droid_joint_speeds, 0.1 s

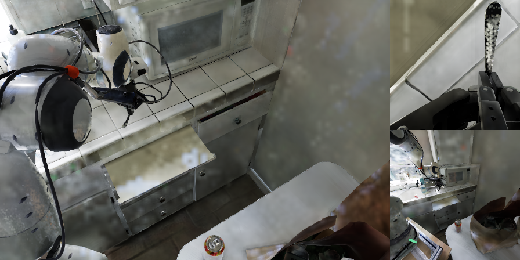R joints 15 15 2 -117 -1 133 9, 570 176 67, 1 2 -100, -14 99 1, 5. Camera -29 -332 880, 58 24 -78, 39 -92 0

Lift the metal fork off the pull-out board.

[0.04, 0.11, -0.03, 0.01, -0.01, 0.11, 0.10, 1.00]
